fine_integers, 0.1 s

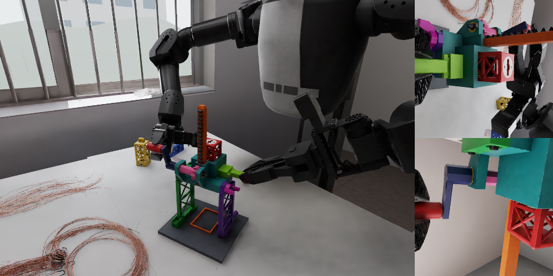R 487 -63 236, 59 78 22, -24 -9 97, 21. L 333 93 182, 34 -80 -50, -92 -39 0, 18. Camera 712 435 479, -57 -73 -38, -79 61 1
48715,-6295,23598,4133,16100,19143,2082,33319,9326,18201,19336,-12825,11212,1782

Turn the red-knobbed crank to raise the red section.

48725,-6318,23634,4140,16106,19138,622,33555,8832,18603,19226,-12788,11325,248
